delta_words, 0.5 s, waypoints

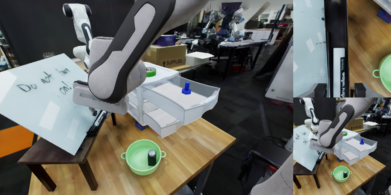R -192 300 399, -27 96 2, 96 27 -7, 35. Camera 536, -2 50 87, 100 3 0

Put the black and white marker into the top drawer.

R left 6 down 15 away 1 tipaway 0 close 5
